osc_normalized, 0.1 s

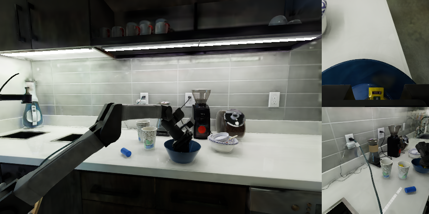R 581 18 16, 46 -52 -72, -75 -66 0, 24. Camera 176 -414 315, 52 85 -11, 85 -53 -1

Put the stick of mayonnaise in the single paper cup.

[-0.002, -0.001, 0.000, 0.000, 0.000, 0.000, 0.50]
